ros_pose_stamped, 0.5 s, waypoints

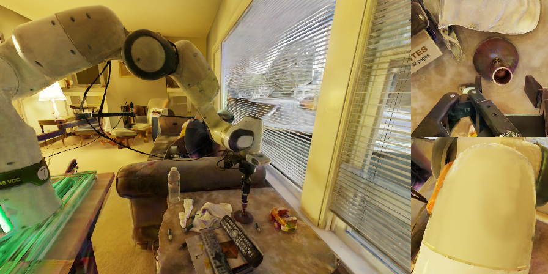R 692 115 135, -3 1 -100, 41 91 0, 56. Camera 346 -469 579, 26 93 -27, 96 -26 2
pose: {position: {x: 0.6922, y: 0.1153, z: 0.1349}, orientation: {x: -0.212, y: -0.977, z: -0.001, w: 0.014}}
gripper: {position: 0.0559}

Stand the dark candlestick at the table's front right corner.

pose: {position: {x: 0.6980, y: 0.1156, z: 0.0951}, orientation: {x: -0.218, y: -0.976, z: 0.000, w: 0.001}}
gripper: {position: 0.0562}
